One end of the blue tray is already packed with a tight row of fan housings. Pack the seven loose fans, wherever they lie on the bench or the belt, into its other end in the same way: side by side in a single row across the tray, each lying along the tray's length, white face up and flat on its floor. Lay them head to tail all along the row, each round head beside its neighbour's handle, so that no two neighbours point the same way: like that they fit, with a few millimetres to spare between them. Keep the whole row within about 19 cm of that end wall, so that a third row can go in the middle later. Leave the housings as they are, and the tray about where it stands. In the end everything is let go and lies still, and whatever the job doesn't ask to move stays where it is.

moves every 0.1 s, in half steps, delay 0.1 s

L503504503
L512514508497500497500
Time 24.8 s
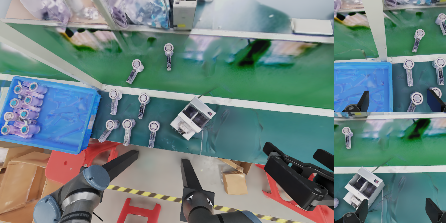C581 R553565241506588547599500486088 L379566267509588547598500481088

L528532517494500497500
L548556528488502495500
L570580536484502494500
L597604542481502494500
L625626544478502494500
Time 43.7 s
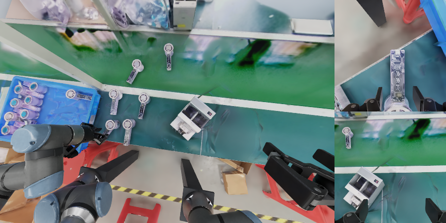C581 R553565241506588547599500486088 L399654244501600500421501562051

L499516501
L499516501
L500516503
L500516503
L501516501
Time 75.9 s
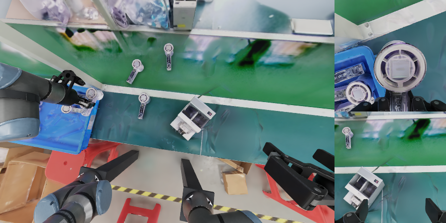C581 R553565241506588547599500486088 L388640281500600500587500451027

L421502468500566500490
L419502467500566500490
L421502465500568500490
L422504464500568500490
L425504461500568500490
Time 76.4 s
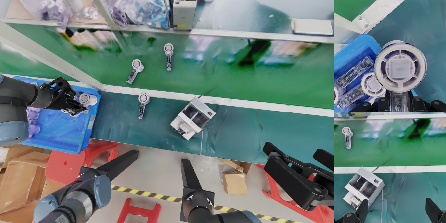C581 R553565241506588547599500486088 L376640277500600500566500425027

L426504460499568501490
L429504459499568501490
L430504458499566501490
L433504458499564501490
L439506458500562500490
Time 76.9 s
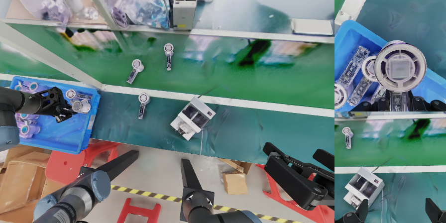C581 R553565241506588547599500486088 L365641272499600500536500407027

L443506459500558500490
L447506460500554500490
L453504463500552500490
L459504465500546500490
L463504469500542500490
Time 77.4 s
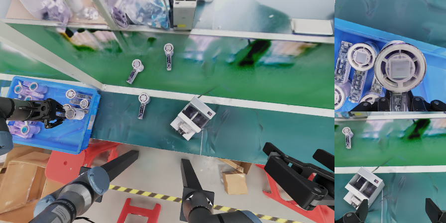C581 R553565241506588547599500486088 L356641266499600500507500400027

L469504472500536500490
L473504476499532501490
L479502481499526501490
L487502485499518501490
L491502489500512500490
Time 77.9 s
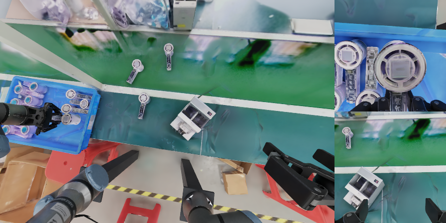C581 R553565241506588547599500486088 L351642262499600500489500401027

L495500493500506500490
L497500494
hold
hold
hold
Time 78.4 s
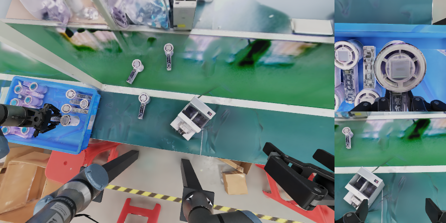C581 R553565241506588547599500486088 L350642261499600500485500401027

L503512503
L505524507
L505534510499502499490
L506542514
L508546515
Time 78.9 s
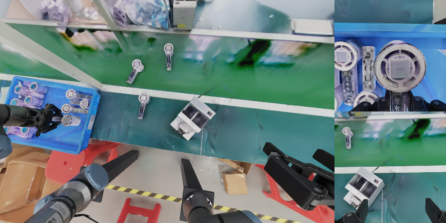C581 R553565241506588547599500486088 L350644262499600500485500401027

L505536513
L503538511
L503538508
L503542508
L503546508
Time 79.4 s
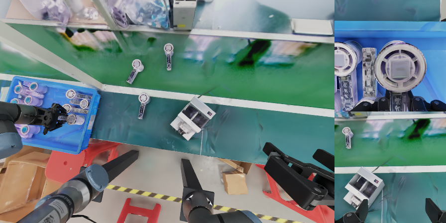C581 R553565241506588547599500486088 L351650263500600500484500401027

L503548508
L502538507
L502540507
L503540508
L503542508
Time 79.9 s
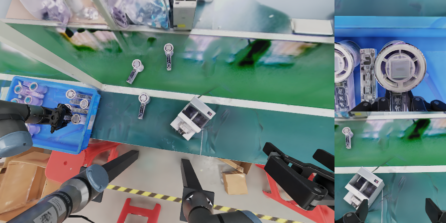C581 R553565241506588547599500486088 L351656264500600500484500401027

L503536506
L503530506
L503520503499500501514
L501512501499500501508
L501506501499500501508
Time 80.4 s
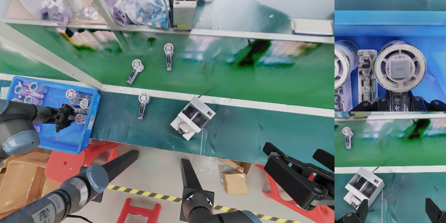C581 R553565241506588547599500486088 L351661265500600500484500401027

L501502501500500500508
L501494501500500500507
L501486501
L501470501
L500454503
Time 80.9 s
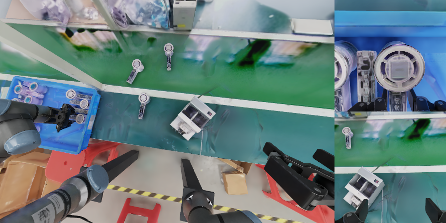C581 R553565241506588547599500486088 L352661265499600499484499401035

L499432499
L497416494
L495394479500500500516
L493378464500500500516
L493400466500500500516
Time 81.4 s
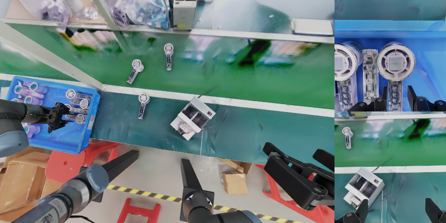C581 R553565241506588547599500486088 L351649263499600499484499401035

L495428473500500500516
L496458483500500500505
L497478492
L497488497
L497494500
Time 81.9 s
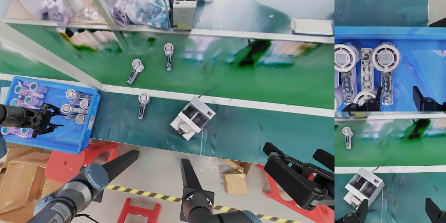C581 R553565241506588547599500486088 L351641260500600499484499401051

hold
hold
hold
hold
L501504501
hold
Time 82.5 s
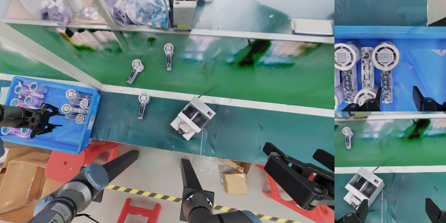C581 R553565241506588547599500486088 L351640260499600499484499401051

hold
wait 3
L507500504500504500500
L526498521500518500500
L556498546500538500500
L595498573500562500500
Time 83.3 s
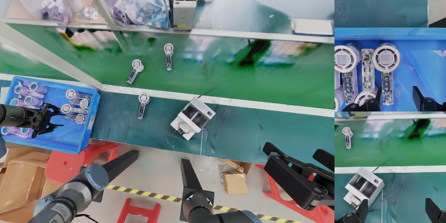C581 R553565241506588547599500486088 L353641261500600499480499402051

L640498598500588500500
L689502613501608499500
L735506617501626499500
L694506590501602499500
L726510579501610499500
